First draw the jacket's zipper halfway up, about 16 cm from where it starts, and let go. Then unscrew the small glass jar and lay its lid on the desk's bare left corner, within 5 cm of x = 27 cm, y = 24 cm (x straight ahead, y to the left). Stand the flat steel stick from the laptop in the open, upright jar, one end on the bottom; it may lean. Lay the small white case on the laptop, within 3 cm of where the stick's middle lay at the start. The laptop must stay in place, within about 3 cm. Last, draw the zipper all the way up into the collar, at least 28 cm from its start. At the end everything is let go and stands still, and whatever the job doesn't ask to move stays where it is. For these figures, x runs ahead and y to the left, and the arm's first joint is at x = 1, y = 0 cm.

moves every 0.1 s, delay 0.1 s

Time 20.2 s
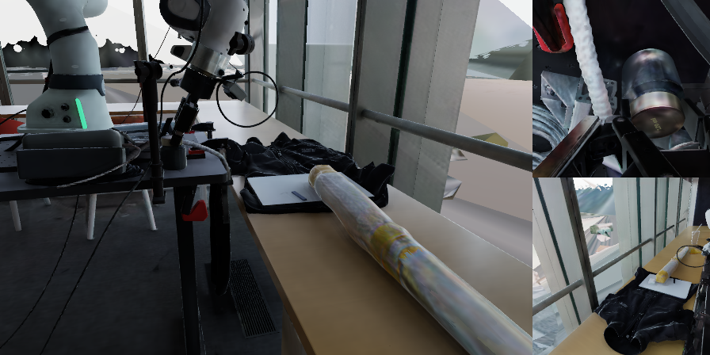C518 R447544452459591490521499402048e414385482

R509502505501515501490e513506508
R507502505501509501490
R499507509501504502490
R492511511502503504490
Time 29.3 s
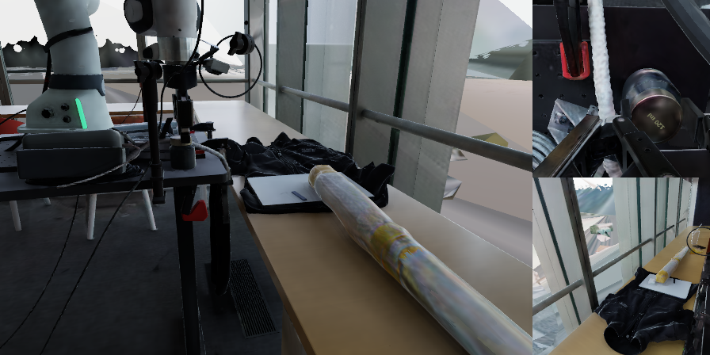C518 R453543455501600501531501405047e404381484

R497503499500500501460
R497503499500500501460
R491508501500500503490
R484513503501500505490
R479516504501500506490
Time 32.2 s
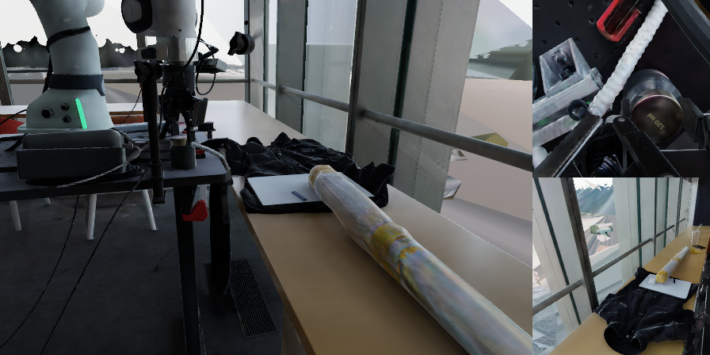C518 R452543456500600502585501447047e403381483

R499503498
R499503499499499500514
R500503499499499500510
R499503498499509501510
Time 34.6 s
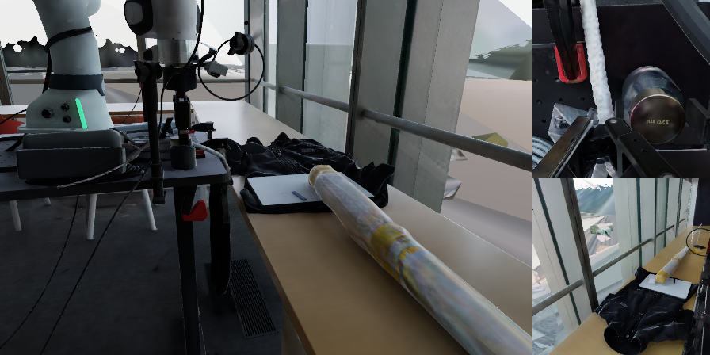C518 R452544454500600500525500403057e405382484

hold
R500499500500500500460
R500499500500500500460
R500499500500500500460
R500500501500499500460
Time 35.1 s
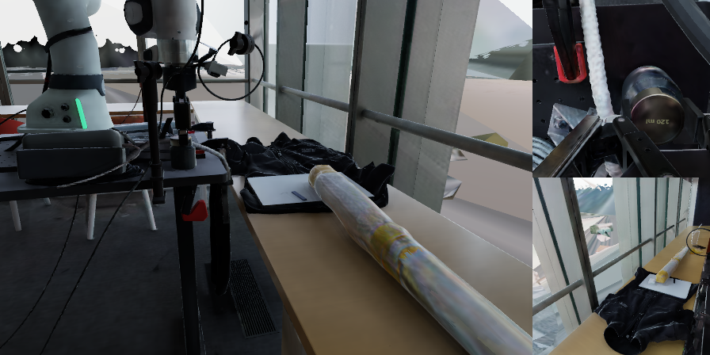C518 R452544454500600500525500403047e405382484

R500500501500499500460
R500500501500499500460
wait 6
R498498500
R497496499500498501490
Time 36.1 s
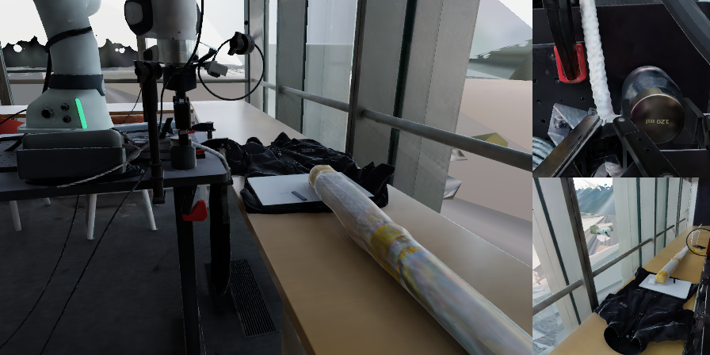C518 R452544454500600500525500403047e405382484

R496496499
R495497499
R496498501
R497500503
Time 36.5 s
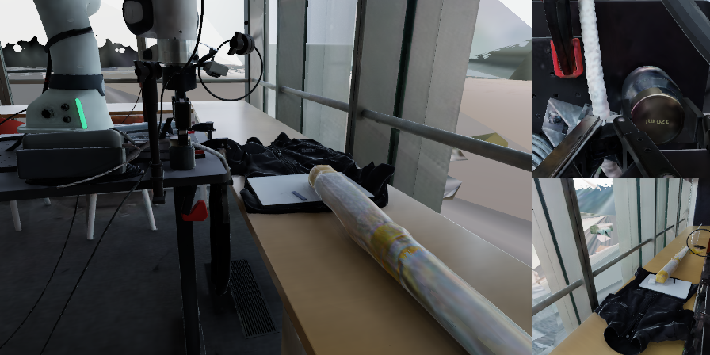C518 R452544453499600499528499404047e405382483

R490505505502502501490
R483509506502502503490
R479512507502501505490
R474515508502501506490
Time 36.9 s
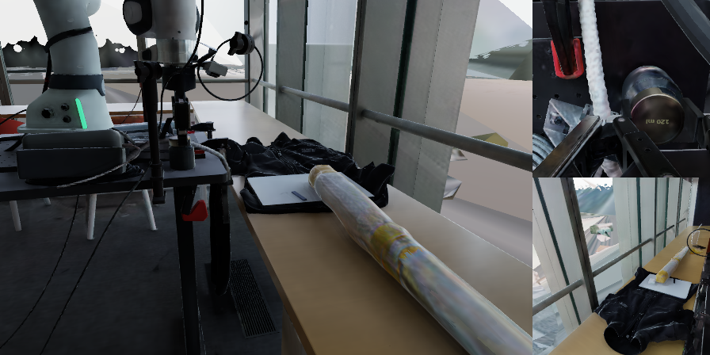C518 R452544453500600500527500404047e405382483

R475515508502494506490
R475515508502488506490
R475515508502481506490
R474515508502477506490
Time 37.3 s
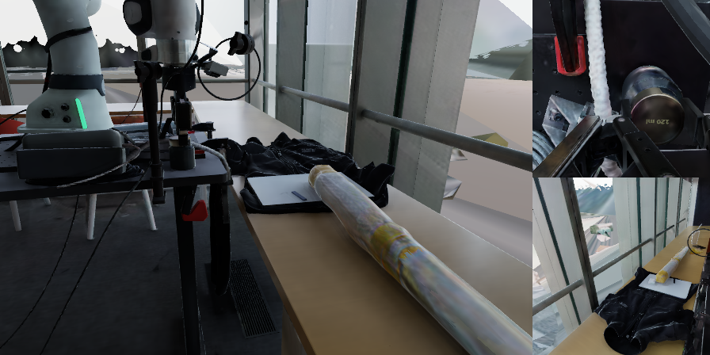C518 R452544454500600500534500406047e405382483

R474515507502474506490
R500500500500500500490
R500500500500500500490
R503500495500504500490
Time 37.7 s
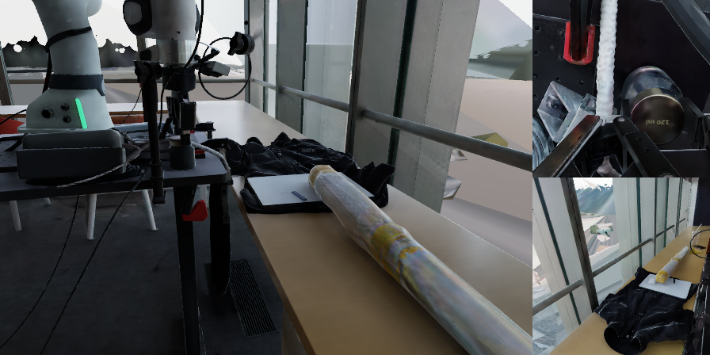C518 R452544454500600501546501411047e405382483

R502500495
R502500495
R502500496
R501501496
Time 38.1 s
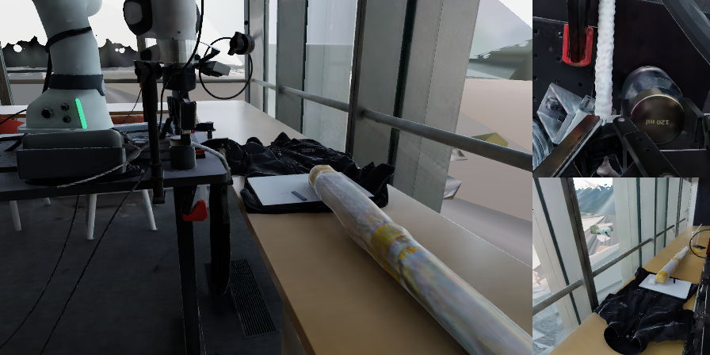C518 R452544454500600500545500411047e405382483

R501501496
R501501496
R500500497
hold
hold
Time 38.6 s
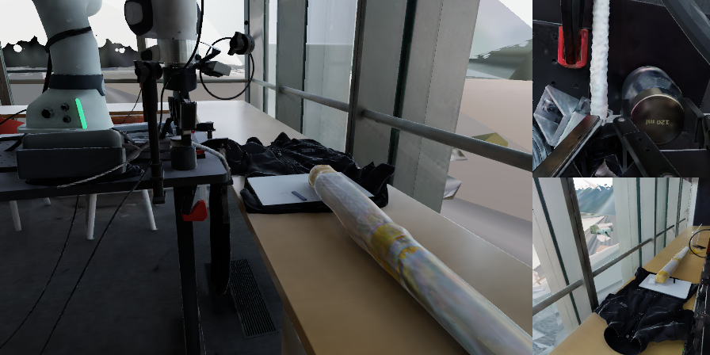C518 R453544453500600500544500410047e406382483

hold
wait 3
R499497501500502500490
R498494501500504500490
R497494501500507500490
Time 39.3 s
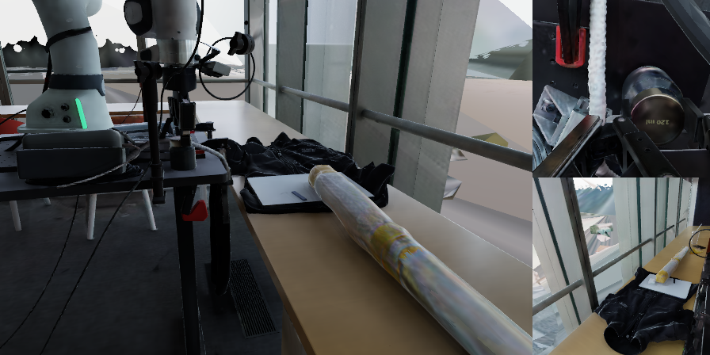C518 R452544453500600500542500409047e406382483

R496494503500509500490
R498496505500507499490
R500498507500505499490
R501499508
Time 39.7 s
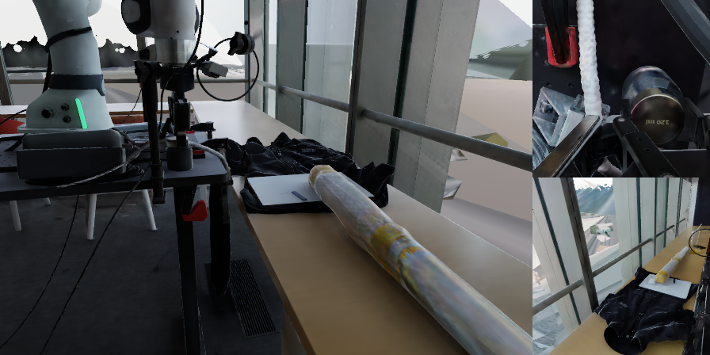C518 R451544451498600500533500406047e405382483

R501501508
R497504509
R493506509500499501490
R490508508500497502490
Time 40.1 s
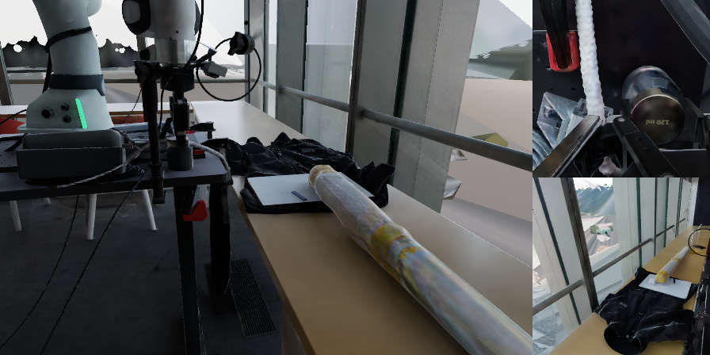C518 R451544452499600501530501404047e405382483

R487509508500496502490
R487509508500491502490
R487509508500486502490
R487509508500480503490
